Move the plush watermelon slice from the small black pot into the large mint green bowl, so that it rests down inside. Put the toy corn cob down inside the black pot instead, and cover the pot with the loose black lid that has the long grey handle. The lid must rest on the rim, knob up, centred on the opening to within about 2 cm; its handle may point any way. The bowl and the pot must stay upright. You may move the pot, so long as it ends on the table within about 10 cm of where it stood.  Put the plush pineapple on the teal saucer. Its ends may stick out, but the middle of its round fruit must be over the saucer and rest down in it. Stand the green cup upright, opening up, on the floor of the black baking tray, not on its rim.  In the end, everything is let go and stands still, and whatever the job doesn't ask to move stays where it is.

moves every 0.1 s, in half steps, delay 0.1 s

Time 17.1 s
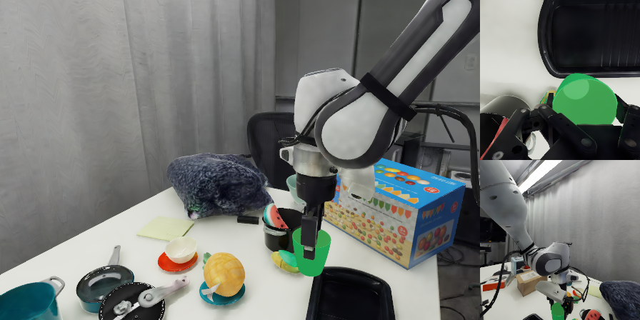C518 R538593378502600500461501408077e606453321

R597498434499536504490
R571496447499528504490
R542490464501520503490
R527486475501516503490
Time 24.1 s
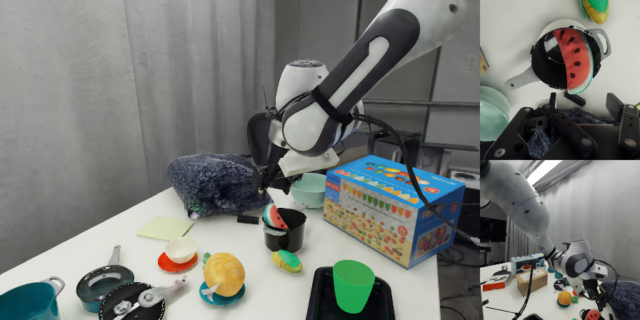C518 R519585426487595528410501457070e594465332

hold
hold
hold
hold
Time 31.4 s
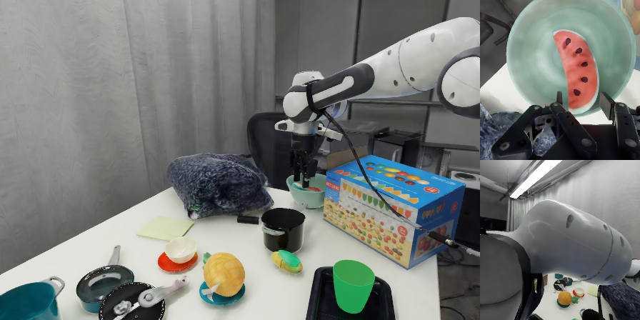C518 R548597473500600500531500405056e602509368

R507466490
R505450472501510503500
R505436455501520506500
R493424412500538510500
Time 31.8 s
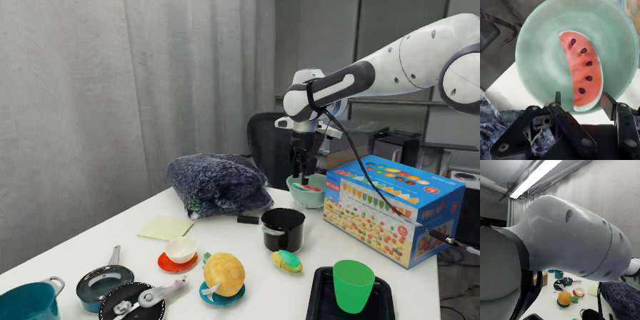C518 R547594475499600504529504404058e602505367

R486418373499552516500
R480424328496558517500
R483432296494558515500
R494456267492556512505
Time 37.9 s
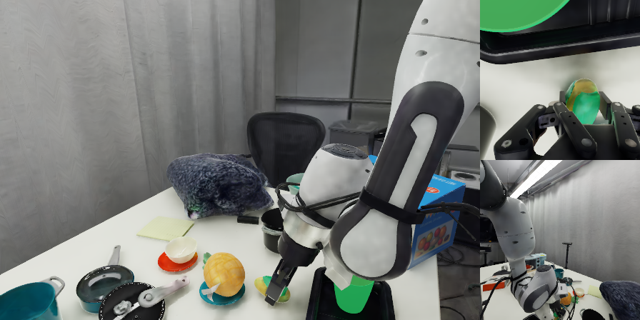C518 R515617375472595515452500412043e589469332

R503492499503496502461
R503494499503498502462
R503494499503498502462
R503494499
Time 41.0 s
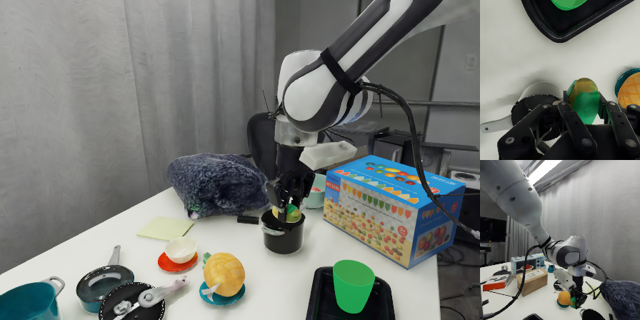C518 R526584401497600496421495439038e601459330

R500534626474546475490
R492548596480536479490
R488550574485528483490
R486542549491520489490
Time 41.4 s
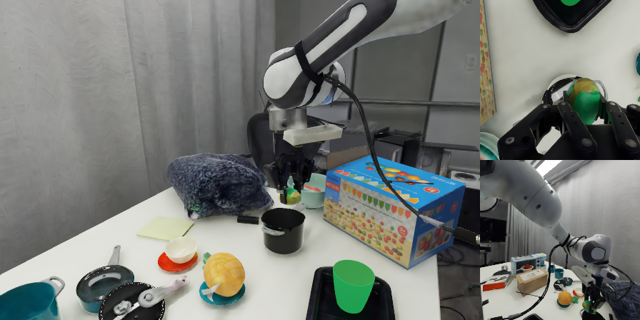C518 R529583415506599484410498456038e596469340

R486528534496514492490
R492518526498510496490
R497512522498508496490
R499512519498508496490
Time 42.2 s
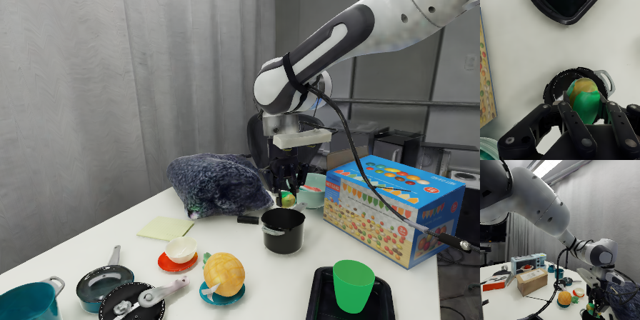C518 R527587419508598480408500462038e592477345

R498500506
R497494501
R499494497
R501496496
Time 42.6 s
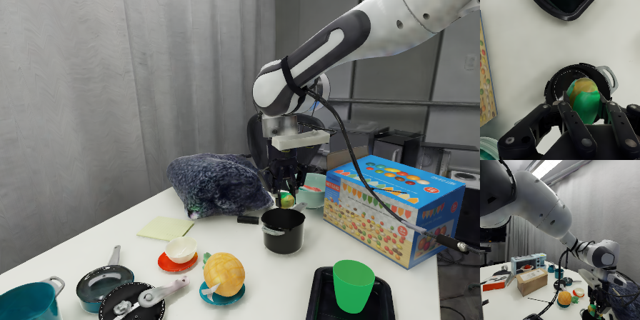C518 R527588421508598480407500462038e592479346

R502498494
R503498495
R505498496
R505498496
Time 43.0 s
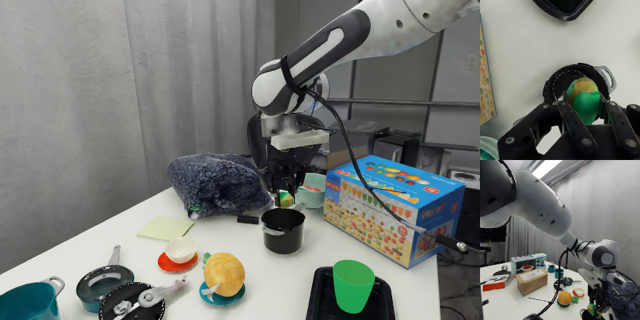C518 R527588421508598480407500462038e592479346

R505498496
R505498496
R505498496
R505498496
R502498497
R502498497
hold
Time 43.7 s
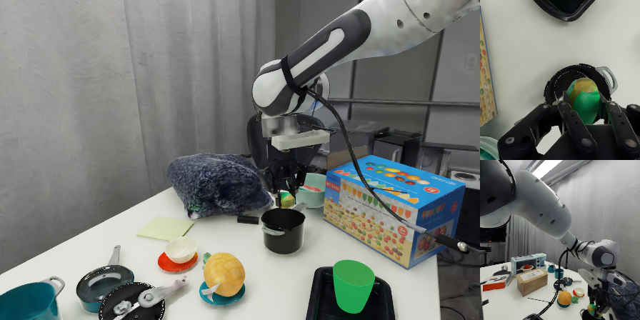C518 R527588421509598480408500462038e592479346

hold
hold
hold
hold
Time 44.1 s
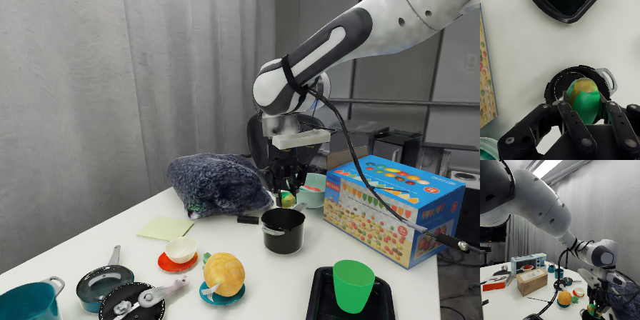C518 R528588420509598480408500462038e592478346

hold
R493518507
R486536513
R485556514
R485576514
R485582514
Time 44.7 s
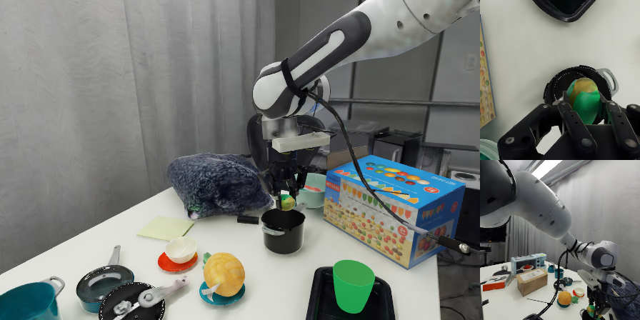C518 R527590420509598480408500462038e592479347

R486580513
R485572514
R485562514
R485554514
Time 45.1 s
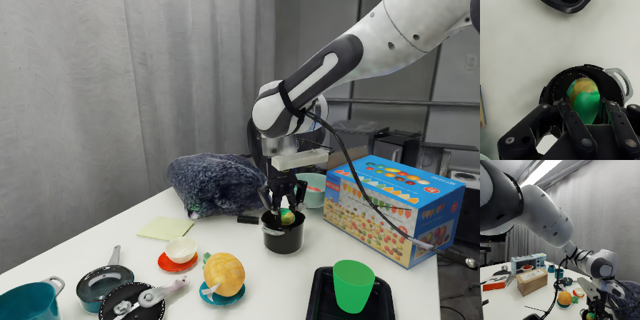C518 R528601420509597480408501462038e590484349

R485548514
R484536516
R484524516
R484516516502500501514
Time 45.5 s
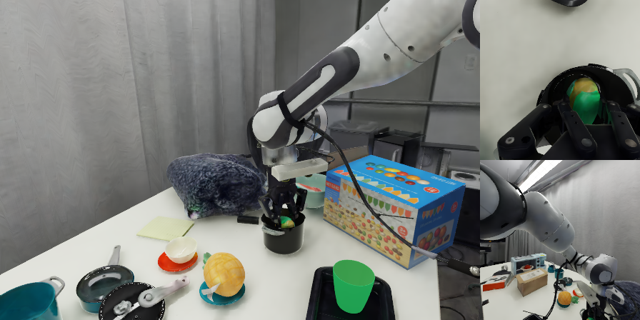C518 R528606420509597480407501462038e589486349

R484512516502500501511
R484512516502500501511
R484512516502500501505
R489494509
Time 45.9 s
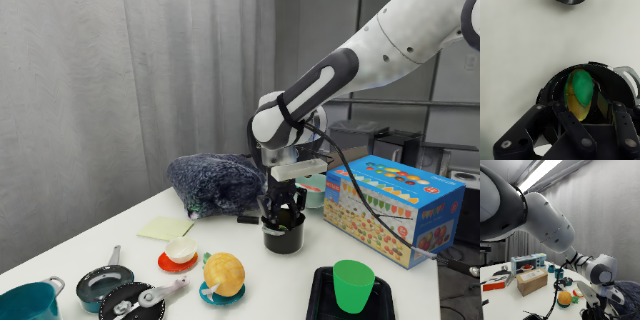C518 R527606420509598480408501462050e589486350

R496474502
R502450494
R507430486
R498424474501514503500
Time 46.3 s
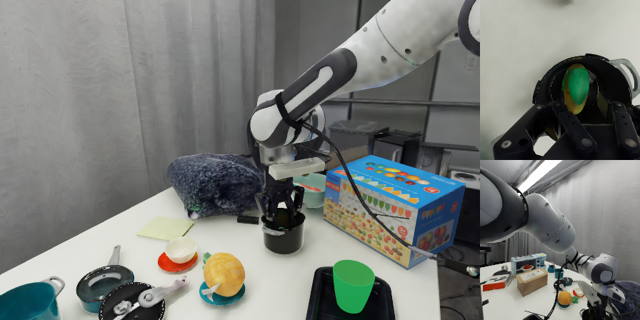C518 R526605422508598481408500462050e589487350

R488426465501528506500
R459430440502546508500
R434434420503558509500
R408442405505560511500
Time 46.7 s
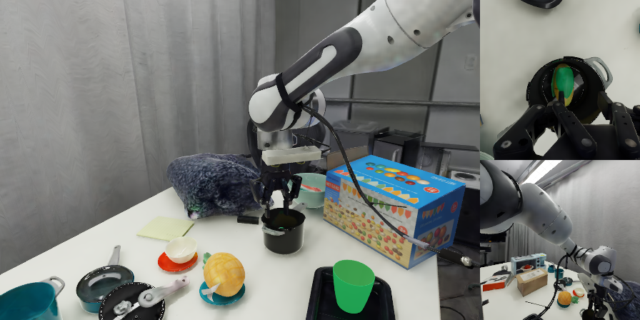C518 R522596421503598482404498472050e590482347

R396450394508560510500
R391460390508556510500
R392468393506554509500
R394478397506554509500
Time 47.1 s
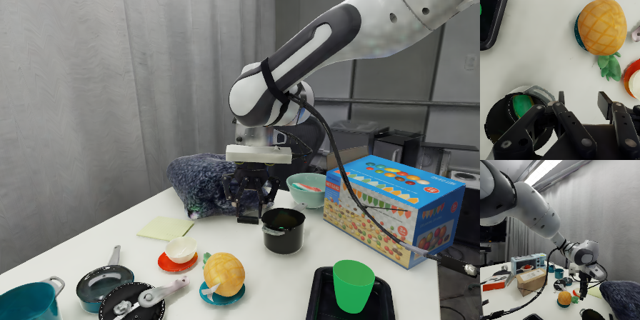C518 R500589406491599487400492505050e586477338

R394484404506556509500
R394498407506560512500
R392510410506564512500
R396534418508568513500
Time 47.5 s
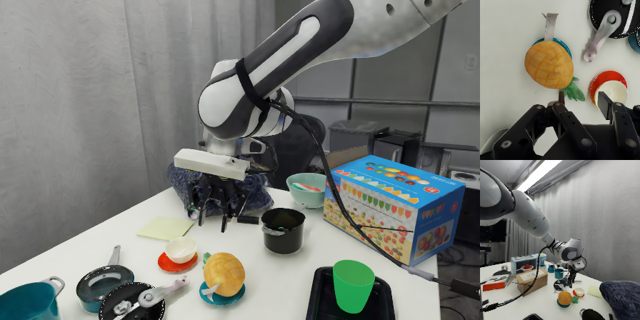C518 R480587391483598494406485532050e580476329

R399554425508572513500
R416568442508566513500
R434572459508560510500
R457556482506544509500
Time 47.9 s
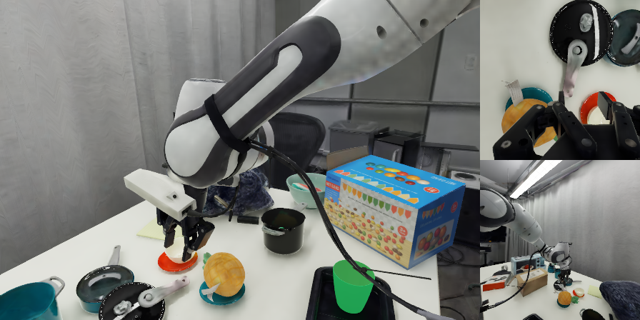C518 R465593378476597504421479557050e573480321

R471538499505532506500
R485516511504520505500
R493500517502512504500
R499494516501508503500
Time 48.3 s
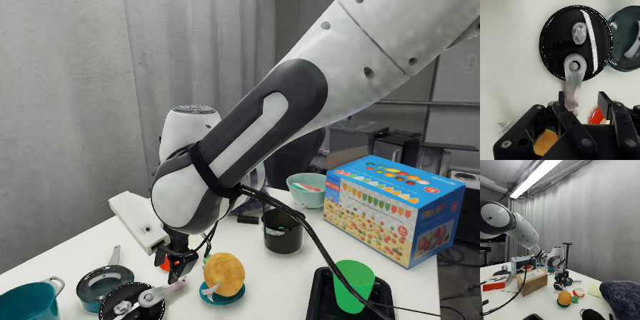C518 R459602374475596511433475570050e567486316

R501492513
R500494510
R501496506
R502496504
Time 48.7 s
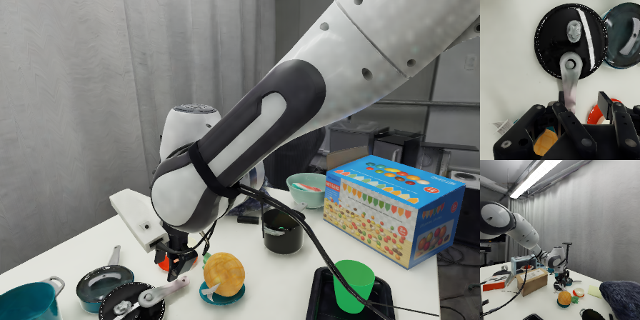C518 R459601375474596511435474572050e567487316

hold
hold
hold
hold
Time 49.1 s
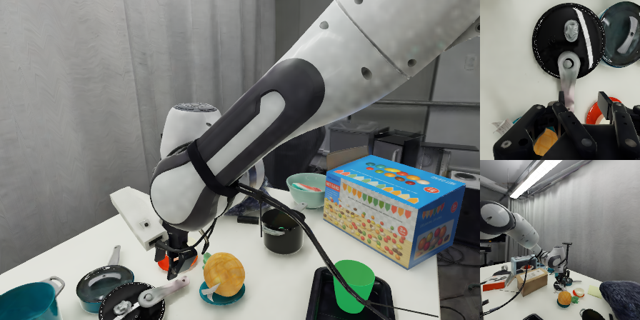C518 R459600376474596512436474572050e567487315

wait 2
R499516502501500498500
R492530504503500495500
R489540505503500495500
R485546507503500495500
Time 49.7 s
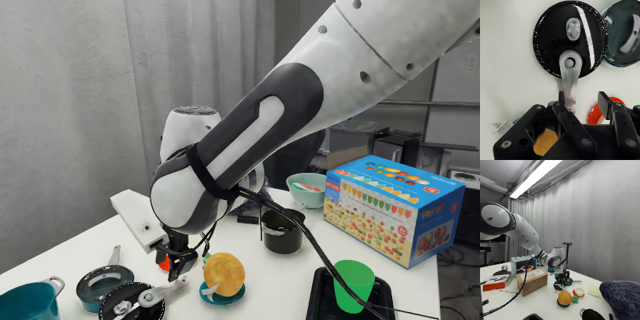C518 R459602376475596512436474572050e566488315

R487546505
R488542506
R488538506
R488536506
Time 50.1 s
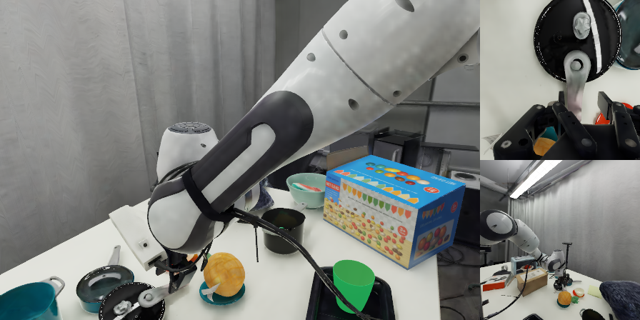C518 R458609376477596513435475571050e564493315

R488532506
R490528508
R490518508
R488510506
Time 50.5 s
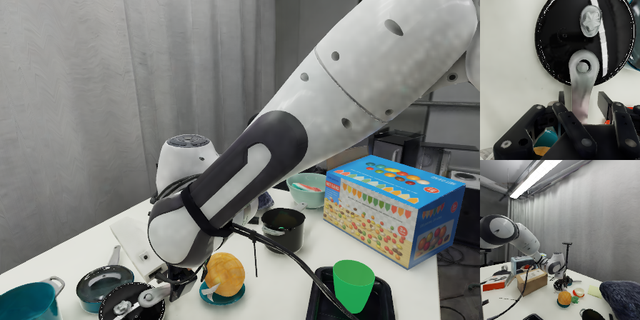C518 R458614376478597513434475571050e563496316

R488502506501502503460
R488498506501502503460
R491496506501502503460
R493498507501502503464
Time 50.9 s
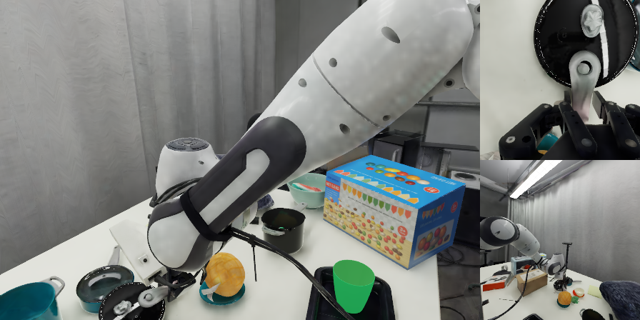C518 R458615376478597514435475571032e562497316

R503484502499502502473
R511468498499502502473
R515444496498506499474
R520422492497510498490
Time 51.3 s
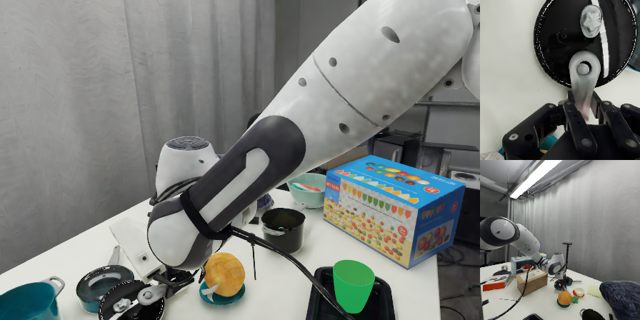C518 R457614377477596514436474572027e563497316

R537392496492518494490
R557372498488526489490
R593372513485532487490
R623378527485534487490
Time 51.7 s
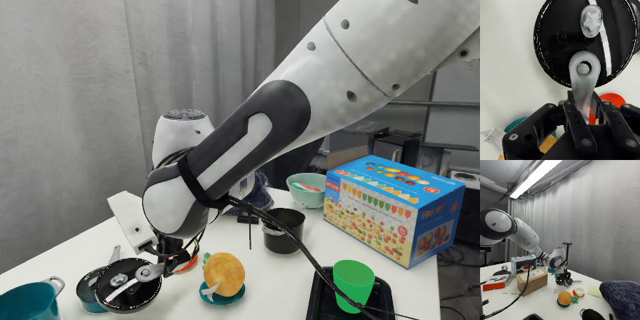C518 R457604379478596515441474577027e564492315

R651406539485534487490
R669432544482534487490
R679460544484530489490
R679476544482528490490
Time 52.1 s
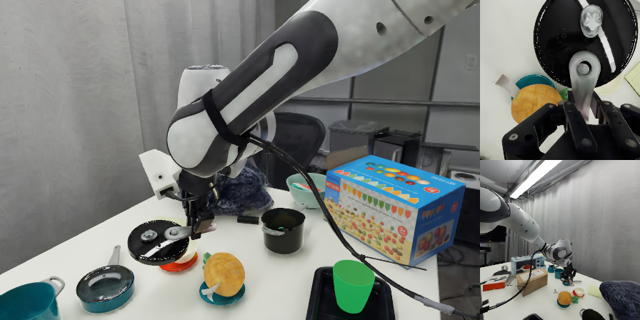C518 R475587391486598514456481588027e572479315

R677488543484524491490
R672494539483522493490
R671496538485520494490
R666496537483518496490
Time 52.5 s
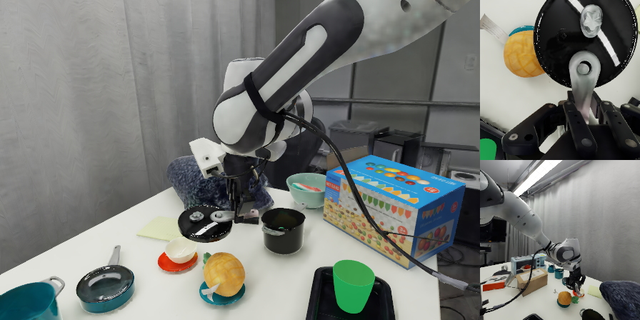C518 R498586404492599512469486594027e579471319

R665498536483518496490
R662500537483518496490
R657504536483520496490
R651508534483520496490
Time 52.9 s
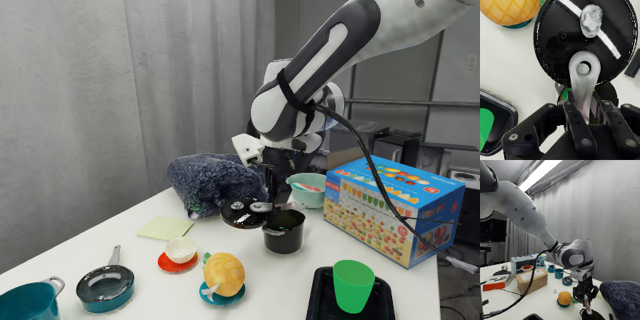C518 R522588416496600509482491598027e584468323

R629510524483520496490
R608512516483518496490
R573510500487512498490
R547508491488508499490
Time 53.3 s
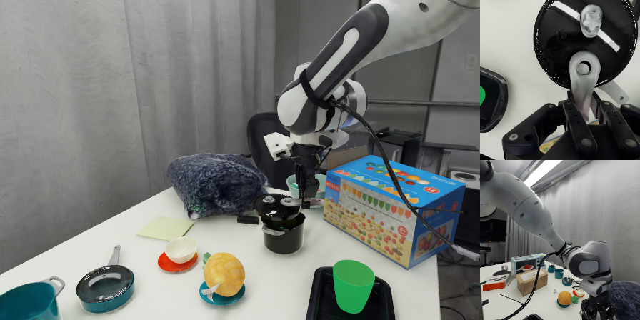C518 R541590424500600504494496600027e588467328

R525508481490502500490
R513506477492500502490
R509504477493498500490
R510504478493498500490
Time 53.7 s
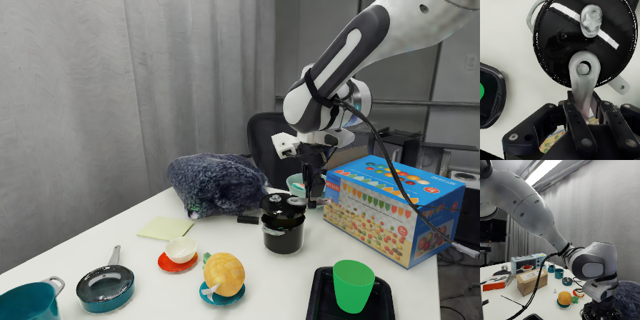C518 R544590426500600503498497600027e589467329

R510502478493498500490
R510502478493498500490
R508502481494496501490
R506500487
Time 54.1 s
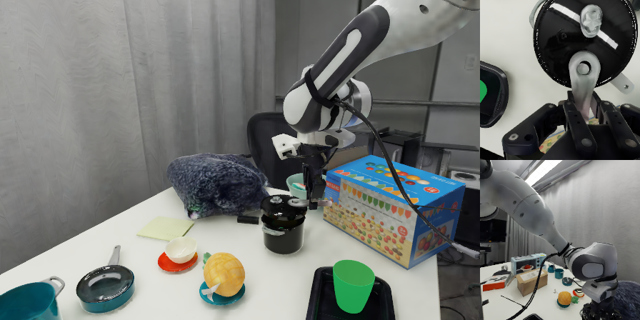C518 R545591424500600501498499600027e589467329

R504496491
R502494494
R499492494
R501492496
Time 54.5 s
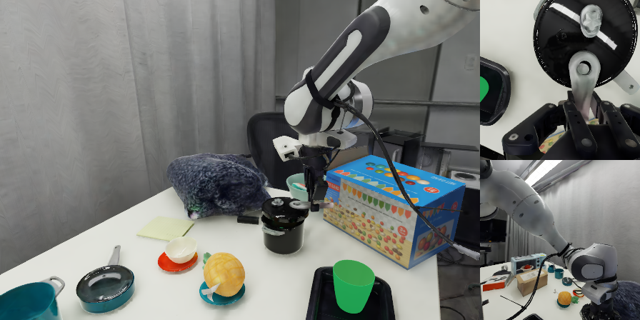C518 R546592423500600500496500600027e589467329

R499494497
hold
hold
hold
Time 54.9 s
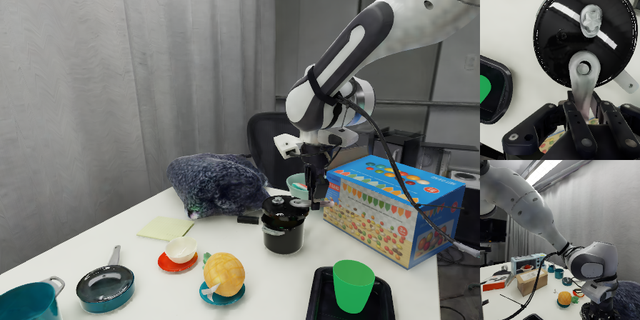C518 R546590423499600499496501600027e590466329

R498504499
hold
hold
hold
hold
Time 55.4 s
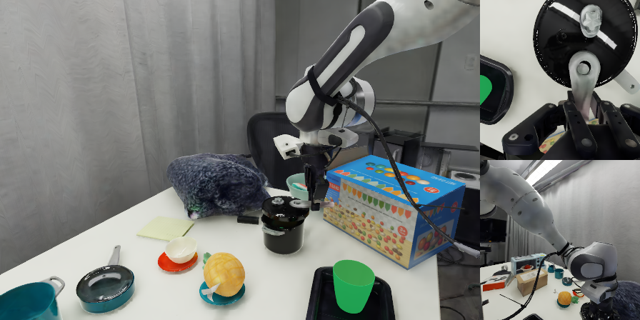C518 R546591422499600499496501600027e590466329

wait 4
R495510507
R493520510
R492530512
R491538516
R490540518
R491540520
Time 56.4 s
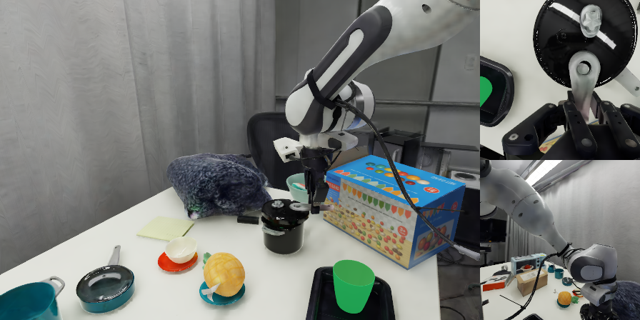C518 R545593422499600498496502600027e589467329

R491530520
R491520520
R489512519504500501524
R490508518503500499524
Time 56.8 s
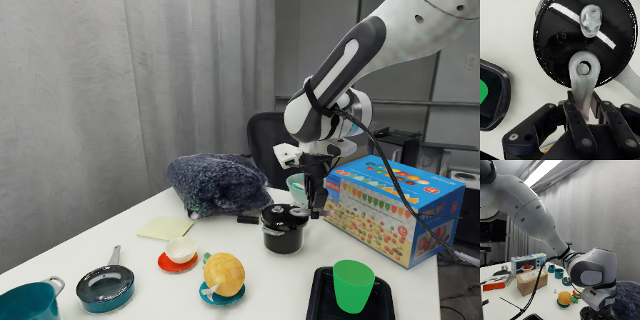C518 R545596422500600498497502600027e588469330

R493508514503500499524
R496508509501500498515
R501488506501500498505
R503468502
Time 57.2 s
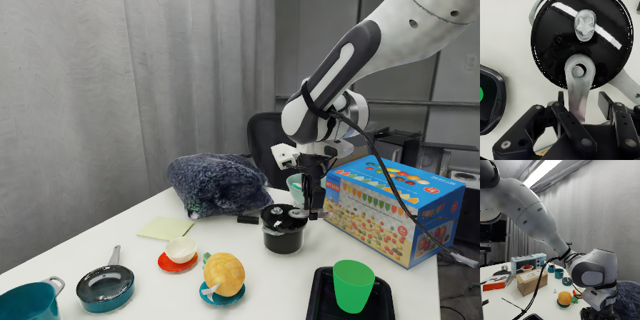C518 R544597424499600499497501600051e587470331

R505432496
R510402490
R509374472
R508356457
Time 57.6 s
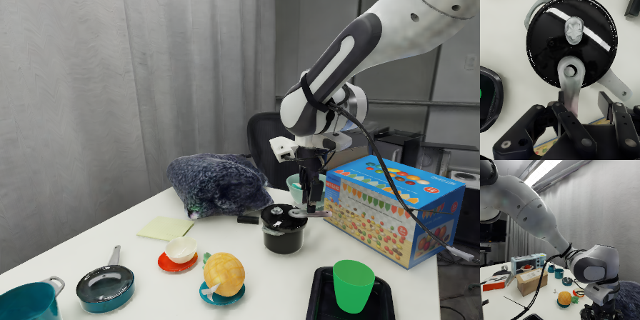C518 R543591426499600501496499600050e588469330

R503366443
R501382435497504498500
R507416437495504497500
R514446441496504495500
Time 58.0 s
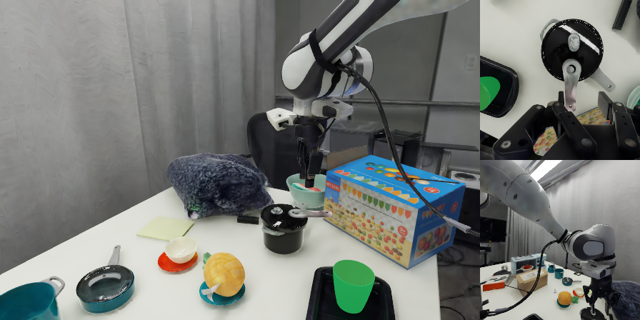C518 R540573423498600501494498600050e594461325

R523472453496506495500
R526488462497506493500
R527494468496506495500
R527494472496504495500
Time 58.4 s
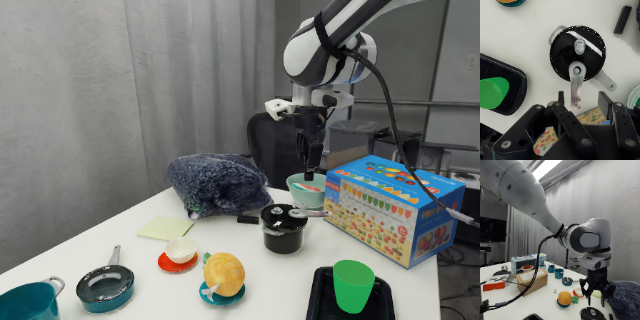C518 R539568420497600501495499600050e596458322

R525492474496504495500
R523492474496504495500
R519490476498504496500
R511492481
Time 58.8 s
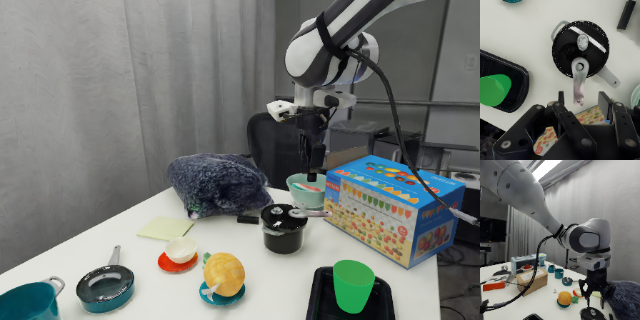C518 R541568419499600500496500600050e597458322

R506494487
R503498495
hold
R499502504
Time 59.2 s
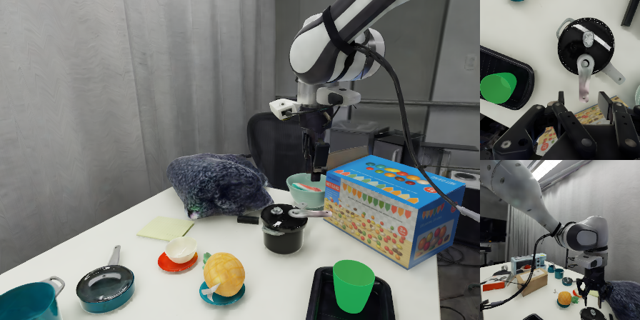C518 R542567416499600500497500600050e599456320

R499502504
R497502505
R497502505
R497502505
R497502505
R497502505
R497502505
R497502505
R497502505
R497502505
R497502505
R498502503
hold
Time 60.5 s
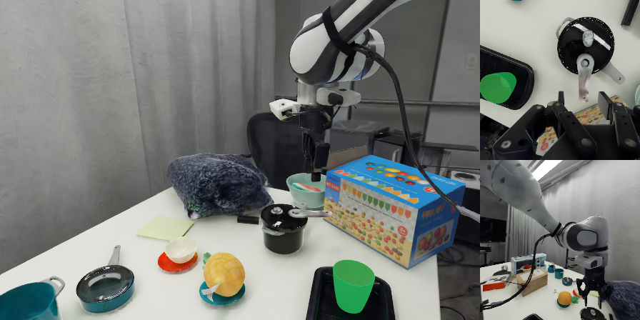C518 R542567416500600500497500600050e599456320

hold
hold
hold
hold
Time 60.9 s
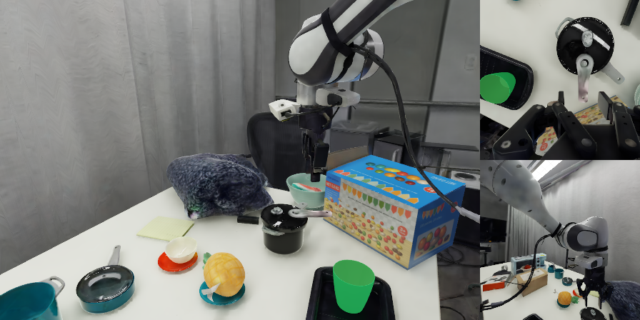C518 R542568417500600500497500600050e598457321

hold
hold
hold
hold
